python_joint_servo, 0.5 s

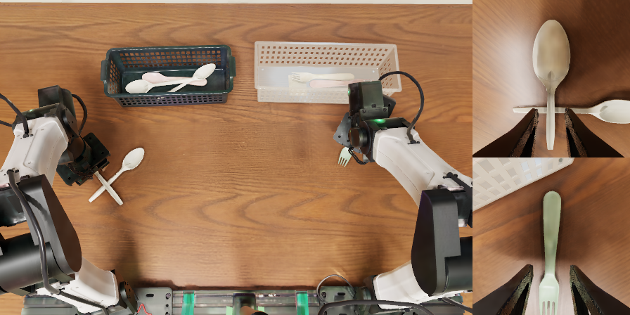R joints 6 97 55 -25 14 31, 364 -259 48, 37 -21 -91, -49 -87 0, 36. L joints 15 100 62 -53 1 -26, 279 332 46, -2 0 -100, 67 -74 -1, 27. Camera 25 31 888, 32 -1 -95, 0 -100 1
right.servo_j([0.112, 1.698, 0.953, -0.444, 0.248, 0.546])
right.gripper.move(0.036)
left.servo_j([0.263, 1.743, 1.089, -0.923, 0.009, -0.451])
left.gripper.move(0.027)

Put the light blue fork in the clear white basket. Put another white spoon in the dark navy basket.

right.servo_j([0.100, 1.816, 0.936, -0.312, 0.248, 0.540])
right.gripper.move(0.037)
left.servo_j([0.268, 1.807, 1.022, -0.800, 0.013, -0.434])
